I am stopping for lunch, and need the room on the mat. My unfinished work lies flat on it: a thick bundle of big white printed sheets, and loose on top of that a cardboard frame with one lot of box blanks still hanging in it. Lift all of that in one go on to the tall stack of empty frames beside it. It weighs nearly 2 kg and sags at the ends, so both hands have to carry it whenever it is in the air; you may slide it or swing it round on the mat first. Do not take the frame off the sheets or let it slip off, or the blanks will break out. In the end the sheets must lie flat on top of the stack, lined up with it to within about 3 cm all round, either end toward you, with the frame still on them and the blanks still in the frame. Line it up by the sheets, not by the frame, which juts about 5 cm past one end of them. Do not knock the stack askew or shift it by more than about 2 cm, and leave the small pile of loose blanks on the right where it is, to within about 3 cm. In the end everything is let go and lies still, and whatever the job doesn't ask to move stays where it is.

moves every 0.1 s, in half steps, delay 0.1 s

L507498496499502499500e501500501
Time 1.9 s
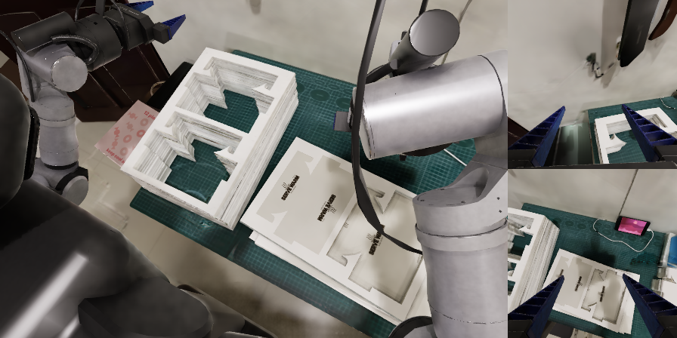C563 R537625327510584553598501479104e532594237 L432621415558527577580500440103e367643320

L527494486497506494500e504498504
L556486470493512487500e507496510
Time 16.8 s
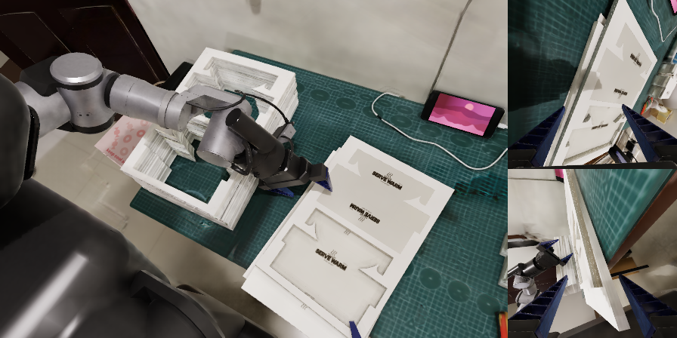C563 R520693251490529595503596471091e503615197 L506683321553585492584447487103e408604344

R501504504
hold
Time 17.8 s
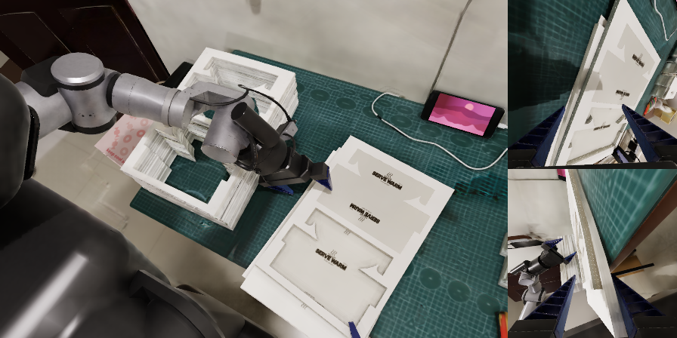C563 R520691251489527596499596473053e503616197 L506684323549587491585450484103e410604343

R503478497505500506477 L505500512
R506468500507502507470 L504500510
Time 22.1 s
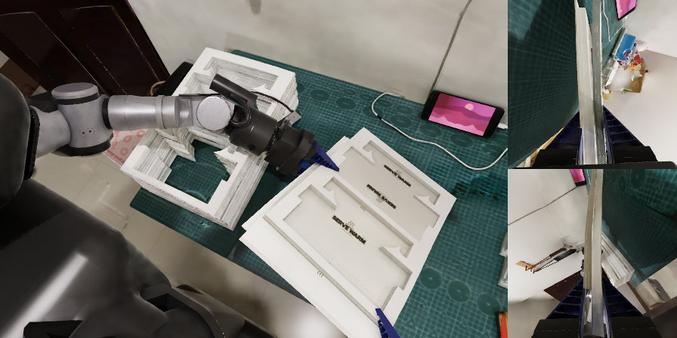C563 R526650257489517598461590480025e507582186 L519667326585544470550415517028e396620341

R493476495506496483490e479496484 L498434507504490466474e453526500
R489474500512496481490e471506480 L494418511511492465474
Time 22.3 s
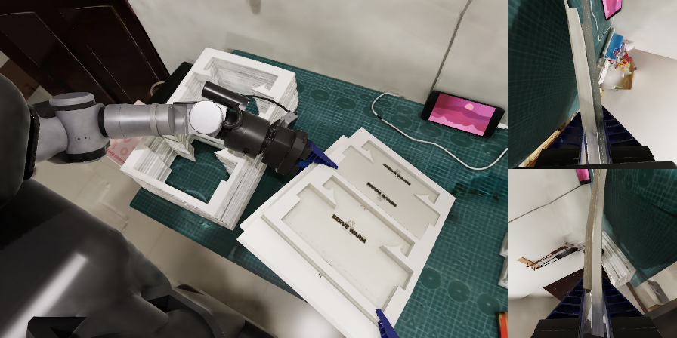C563 R525647257488515598467593482025e506582185 L518662326591533474538409517027e390624341

R486474502516498477490 L490410512514494465474
R483474502517498474490 L487408512515494467490
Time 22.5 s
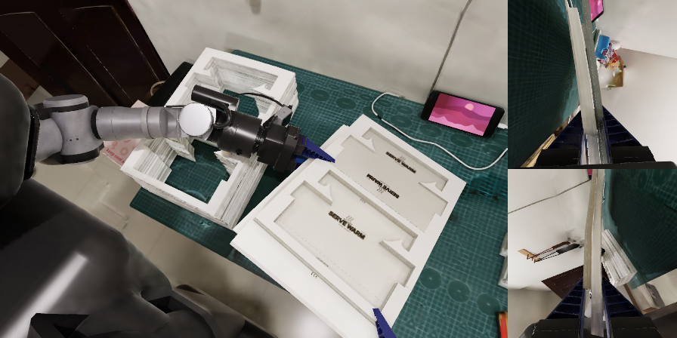C563 R523644257488509599476596488025e503582183 L516655327594524477527404511027e385626341

R486474502518496472490 L487404512518494467490
R486474502517496471490 L485404511518494467490
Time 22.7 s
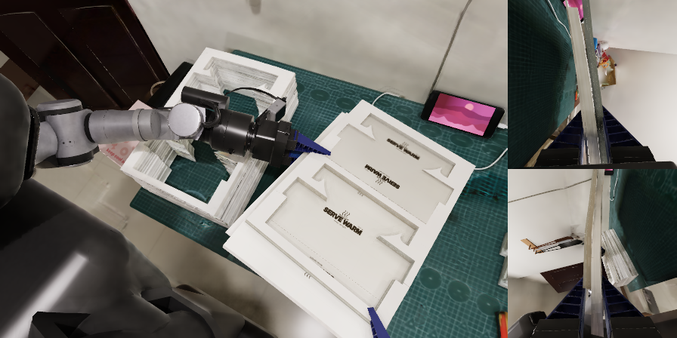C563 R522640257487503599486599495025e501583182 L514647328597515480517402505027e381629340

R491488502509498483490 L494436508509496478490
Re488506492 L501466504502498490490
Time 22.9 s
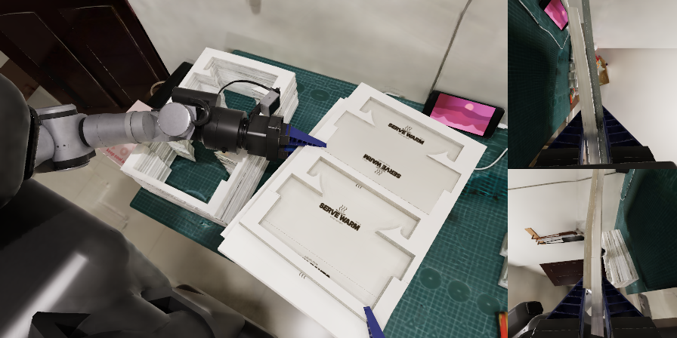C563 R521638258486499599493600500025e500584181 L513642328598509482509400500027e379630339

R499506499e490506495 L503480503
R501506499 L504480504
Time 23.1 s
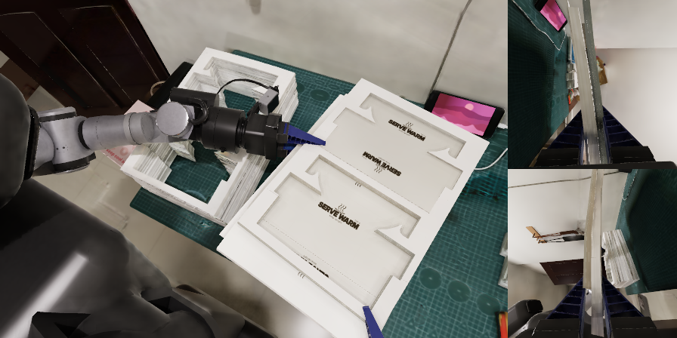C563 R520638258486499599493600500025e499585181 L513642328598509481509400501027e378631339

R501506499 L506478503
R501506499 L506478503
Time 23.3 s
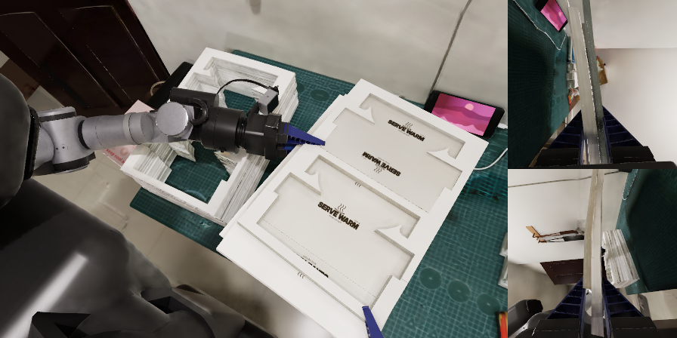C563 R520638258486499599493600500025e499585181 L513642328598509481509400501027e378631339

R501506499 L506480503
R501506499 L504484502
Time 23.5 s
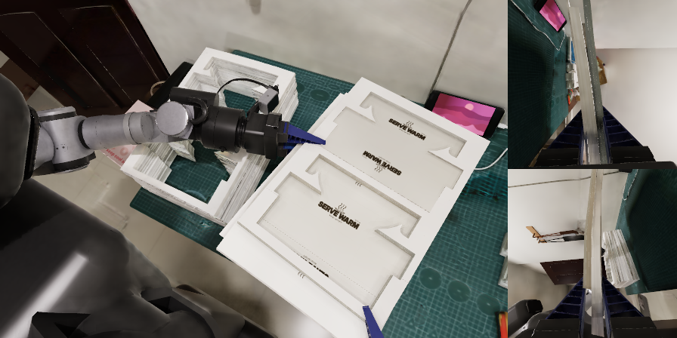C563 R521638258486499599493600500025e499585181 L513641329598508482508400501027e378630339

R501506499 L501492501
R501504499 L501496501
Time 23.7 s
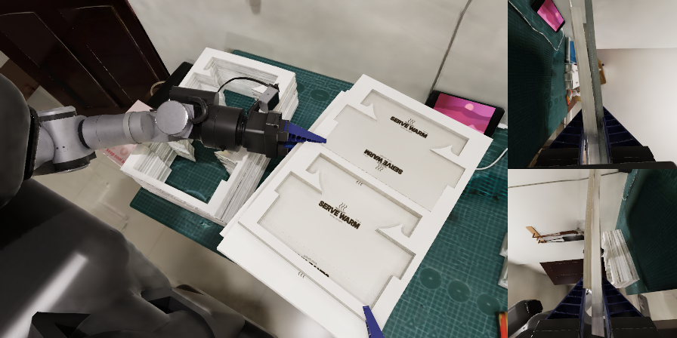C563 R521638258486500599493600500025e499585181 L513640329598507482508400501027e379630339

R499504499
hold
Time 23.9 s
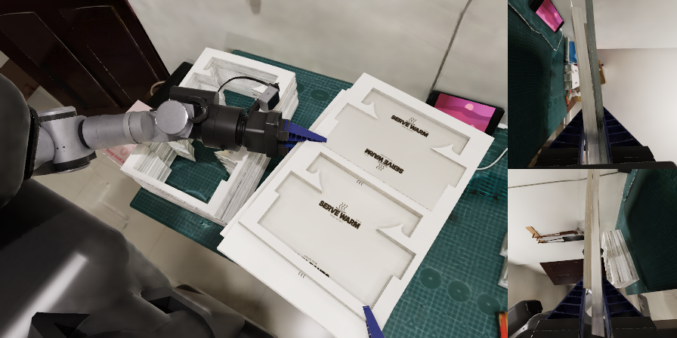C563 R521638258486500599493600499025e499585181 L514639329598507482507400501027e379630339

hold
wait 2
R478500526500498500490 L471496527500496500490
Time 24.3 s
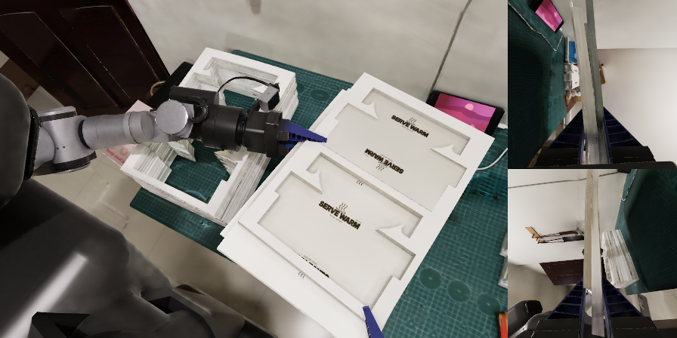C563 R521638258487500599493600499025e499585181 L514639329598507482507400501027e378630339

R454498553501496499490 L440492553501494499490
R444492566503494497490 L428490564503494497490
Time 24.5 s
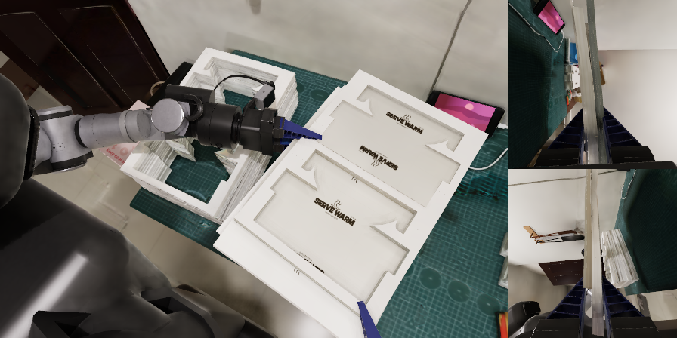C563 R518639261486500599493600499025e498584181 L509639332598507483507400501027e375630339

R442492564503494497490 L430488562503494497490
R442492564504494499490 L430490562503494497490
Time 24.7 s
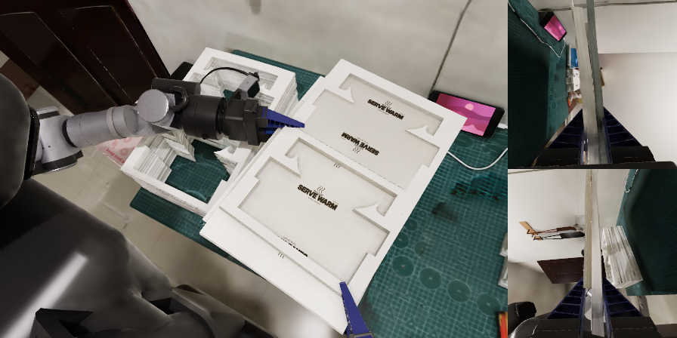C563 R510638270483500599495600499025e498584180 L500638340599506486506400500027e366631339

R442492564504492499490 L430488562503494497490
R439494564504492499490 L428490564500494497490
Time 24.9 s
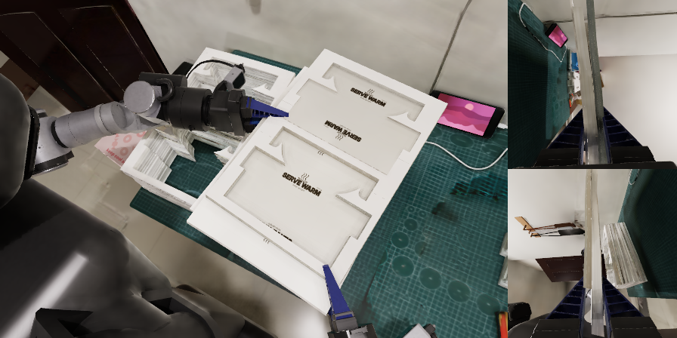C563 R505638276481499598496600500025e498584180 L493637347599505488505400498027e360631338

R437494564504494499490 L425492564502494496490e450506481
R431494564503494500490 L421496565501494499490
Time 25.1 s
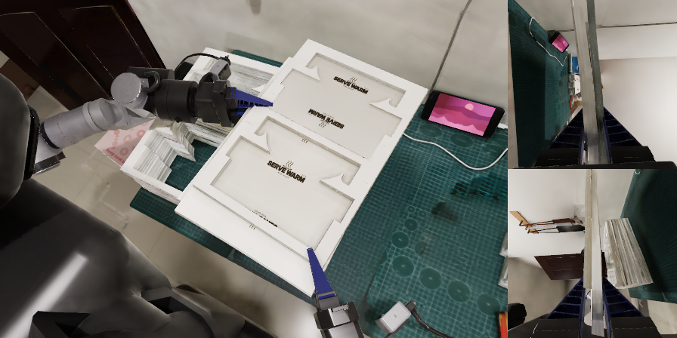C563 R500638281480498598496600501025e498586180 L487636351599505489504400498027e356631338

R429494565503494500490 L418498565500494500490
R427494565503494500490 L417498563500494500490
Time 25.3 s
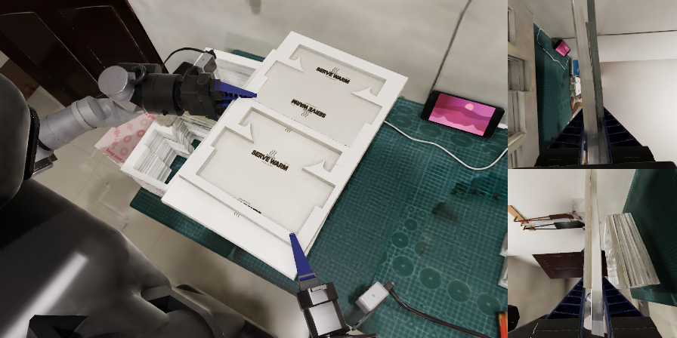C563 R492638290478498597497600501025e497589181 L477636359600504491504400497027e350631336

R425496564503494500490 L415502562499494499490
R422496563501494499490 L414504563497494500490e464500482
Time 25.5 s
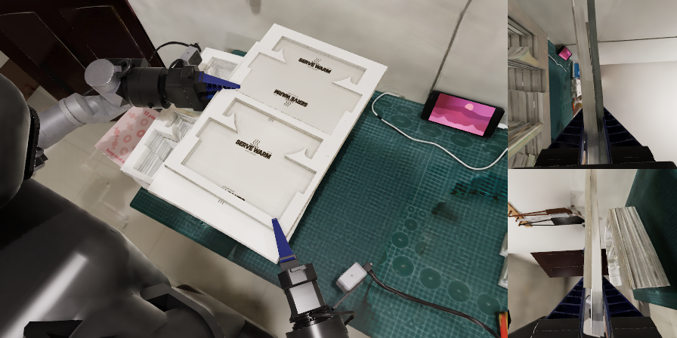C563 R484638296476498597497600501025e497593181 L468636365600504493503400497027e345631334

R424496565501494501490e512544522 L414504563497494500490
R424494565501494501490e513552526 L414502563499494499490
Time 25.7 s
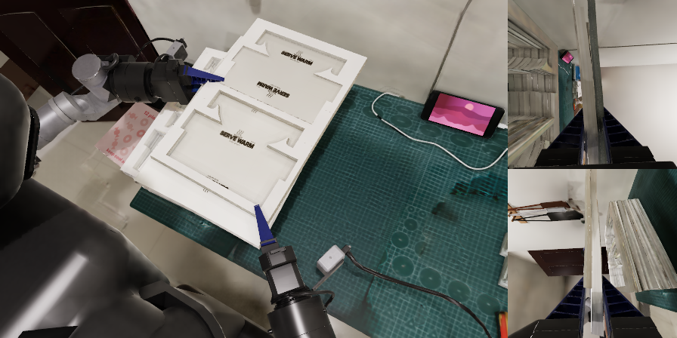C563 R477639303475498597497600501026e498598183 L460636372600504495504400497027e342630333

R422494563501492501490 L414504563497494500490
R425496561503492500490 L417506560497494500490
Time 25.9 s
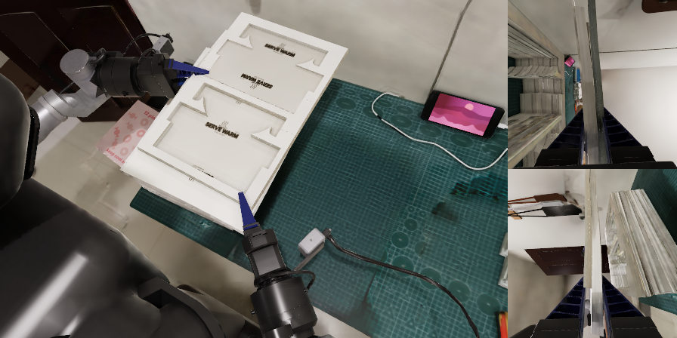C563 R469639309473499596497600500026e498604186 L451637378600504497504400498027e340629332

R428498558503494500490 L420506558
R439508546500496500490 L434522547496496501490
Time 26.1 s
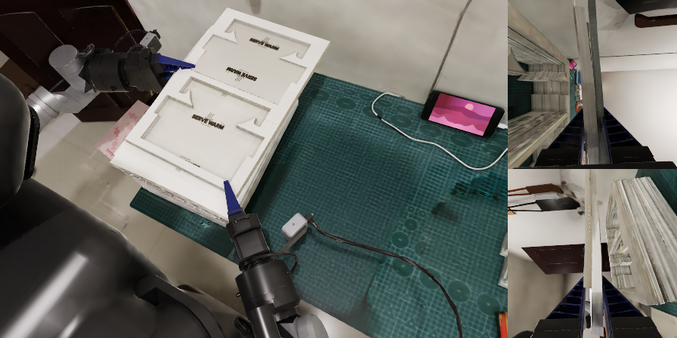C563 R462640315471499596497600500026e498611189 L443638384600504499504400498027e338628333

R450518535499496501490 L449532536496496501490
R467528523498496504490 L468544524494498503490
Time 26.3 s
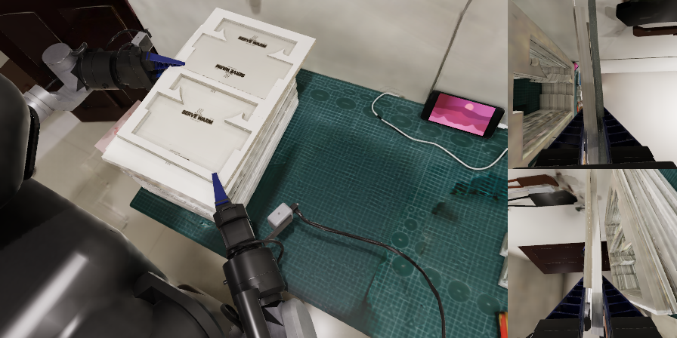C563 R458642318471500596497600499026e497615192 L439640387600504499504400499026e338627333

R478532515497498506490 L480548516491500502490
R487530507495498507490 L491544508491500505490
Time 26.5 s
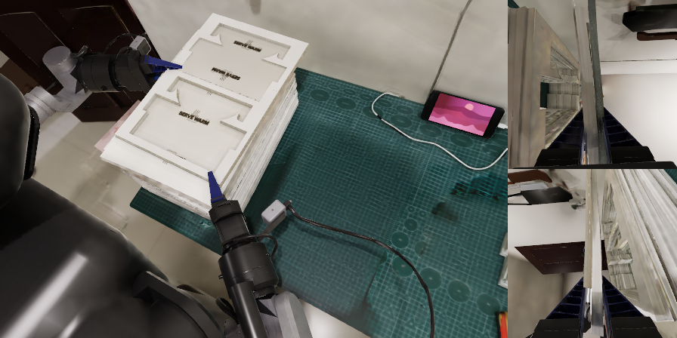C563 R456645320470501595495600497026e496618194 L436645389600506500506400501026e339628334

R493526504495498510490 L497540506491500508490
R496510501497500506490 L500520503496500504490
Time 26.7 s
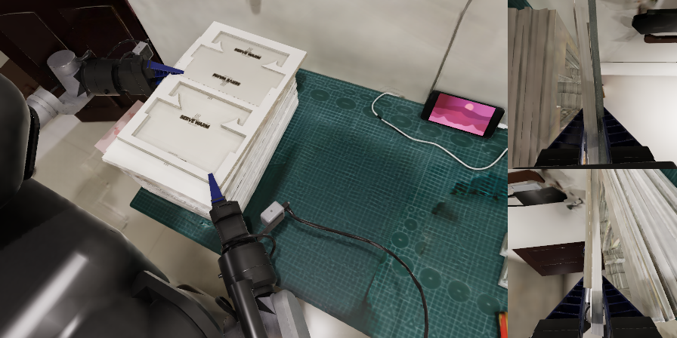C563 R455650321470503595492600495025e496620195 L435651389600508500508400504026e340628334

L499508501
R497494500 L497502500
